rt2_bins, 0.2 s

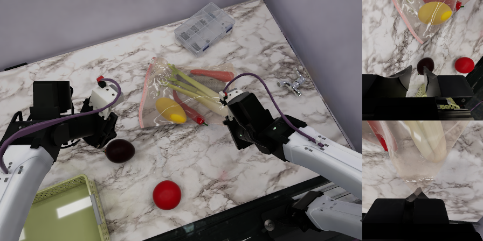R 265 -225 48, 42 5 -90, 14 -99 1, 0. L 389 124 130, 25 -53 -81, -87 -49 5, 36. Camera 143 -10 743, 31 -10 -95, -33 -94 -1

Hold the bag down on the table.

0 134 121 129 129 128 138 255 139 115 123 122 123 110 150
